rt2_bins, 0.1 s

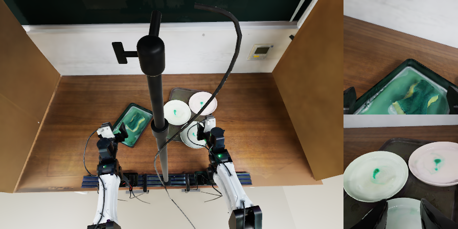R 259 -191 155, 91 22 -36, 19 -98 -10, 30. L 251 266 162, 98 5 -21, 11 -96 26, 89. Camera -169 -26 1000, 50 -1 -87, -2 -100 0

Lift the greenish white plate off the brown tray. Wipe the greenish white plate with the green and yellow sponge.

0 133 129 124 132 141 127 176 130 126 123 132 134 120 21
